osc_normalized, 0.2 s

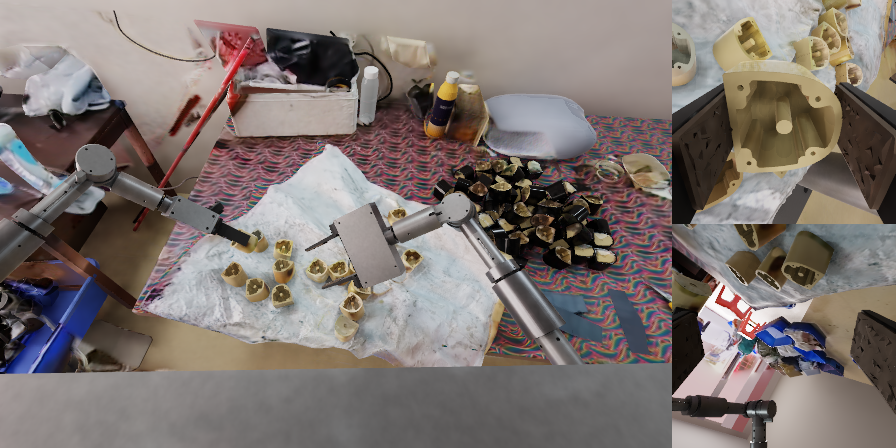R 415 21 151, -8 82 -56, -78 -40 -48, 78. L 499 212 136, -6 -74 -67, -53 -54 65, 45. Base. Camera 87 -3 758, 59 -1 -81, -2 -100 0

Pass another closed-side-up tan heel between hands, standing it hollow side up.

[-0.075, -0.058, -0.020, -0.185, -0.027, 0.043, -1.00, 0.037, 0.070, -0.053, 0.207, 0.021, 0.005, 1.00, 0.000, 0.000, 0.000]
